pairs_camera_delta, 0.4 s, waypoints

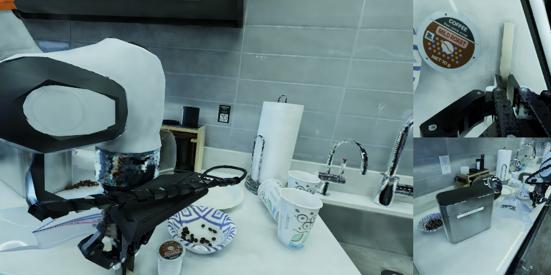R -140 220 312, -13 97 21, -57 10 -81, 11. Camera 305, 10 -98 -19

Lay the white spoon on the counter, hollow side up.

position x=+0 y=+0 z=+0 rotation rx=-0.2 ry=+0.0 rz=+0.1 grip=-8
